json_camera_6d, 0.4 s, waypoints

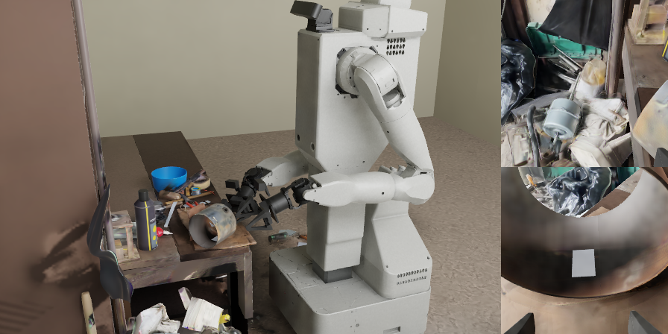R -76 183 1919, -45 66 -60, -83 -8 54, 54. L -19 167 1714, -88 44 -17, -34 -33 88, 90. Camera 882, 0 -94 -34
{"right": {"position": [-0.076, 0.183, 1.919], "rotation": [-0.312, -0.746, -0.589, -0.834, -0.082, 0.545], "gripper": 0.054}, "left": {"position": [-0.019, 0.167, 1.714], "rotation": [-0.330, -0.836, -0.438, -0.337, -0.329, 0.882], "gripper": 0.090}}

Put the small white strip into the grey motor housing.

{"right": {"position": [-0.068, 0.174, 1.926], "rotation": [-0.317, -0.742, -0.590, -0.835, -0.077, 0.545], "gripper": 0.055}, "left": {"position": [-0.019, 0.167, 1.714], "rotation": [-0.330, -0.836, -0.438, -0.337, -0.329, 0.882], "gripper": 0.090}}
